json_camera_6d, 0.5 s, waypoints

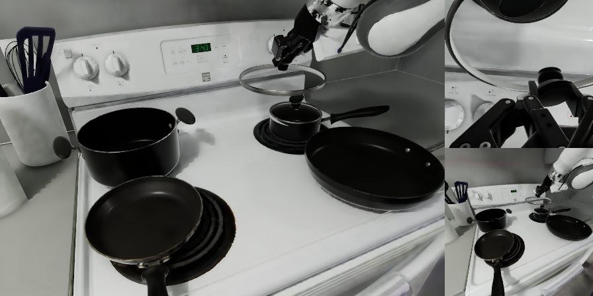R 154 -225 702, -29 31 91, -88 30 -38, 36. Camera 398, -2 -85 -53
{"arm": {"position": [0.154, -0.225, 0.702], "rotation": [0.385, 0.905, -0.184, -0.877, 0.296, -0.379], "gripper": 0.036}}

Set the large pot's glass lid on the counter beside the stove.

{"arm": {"position": [0.357, -0.268, 0.757], "rotation": [0.282, 0.933, -0.221, -0.932, 0.213, -0.292], "gripper": 0.000}}
